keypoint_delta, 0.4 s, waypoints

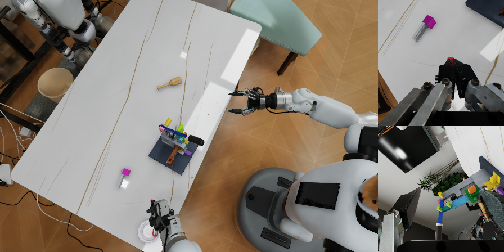R 174 942 415, -100 5 -2, 5 85 -52, 85. L -140 976 8, -44 73 51, 90 33 29, 8. Camera 1100, 0 95 31, 100 0 0

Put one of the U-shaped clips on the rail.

R500501500501502497499495503 L578509593441428528460435521
